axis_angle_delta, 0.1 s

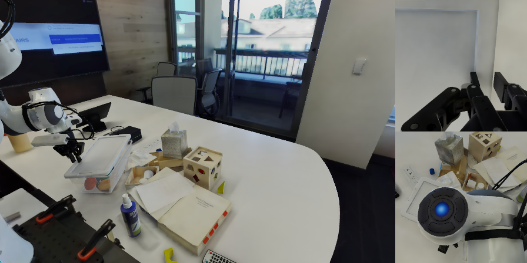R 391 360 140, 10 -4 -99, -48 88 -9, 26. Camera 8 -525 666, 77 45 -45, 50 -87 -1

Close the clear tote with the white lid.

position: 0.1 0.5 -0.3; rotation: 0.16 -0.62 0.77 0.7; gripper: 0.0
